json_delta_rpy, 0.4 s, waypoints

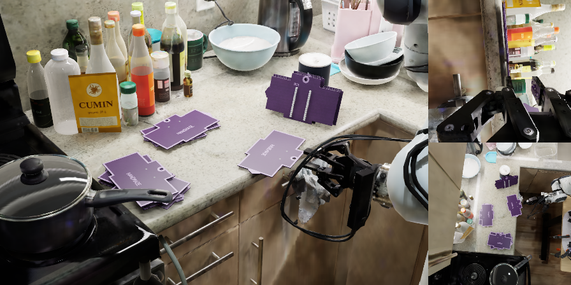R 487 -218 20, 96 28 -4, 6 -8 99, 30. Camera -243 638 764, 66 -52 -54, -62 -78 0

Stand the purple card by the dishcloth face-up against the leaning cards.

{"arm": {"position": {"x": -2.8, "y": -3.1, "z": -13.0}, "rotation": {"roll": -4.3, "pitch": -3.1, "yaw": 3.5}, "grip": 0.33}}
